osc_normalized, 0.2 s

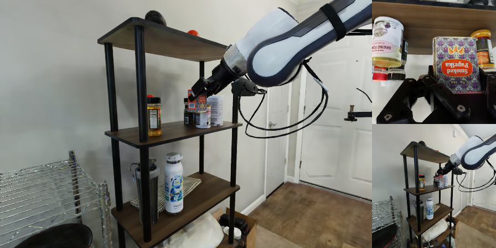R 597 84 133, 81 11 -58, -13 99 0, 64. Camera 128 545 145, 74 -65 -16, -66 -75 0

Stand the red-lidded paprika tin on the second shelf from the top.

[0.093, 0.017, -0.075, 0.000, 0.000, 0.000, 0.47]
